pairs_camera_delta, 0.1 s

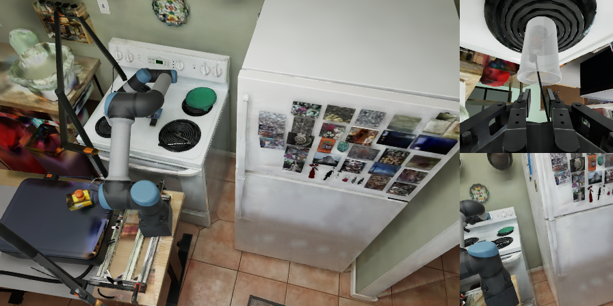R -676 -255 1823, -77 58 29, 37 76 -53, 21. Camera 1481, 0 -58 -81

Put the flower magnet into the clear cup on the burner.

position x=+9 y=-11 z=-8 rotation rx=-1.7 ry=-2.8 rz=+2.0 grip=+29
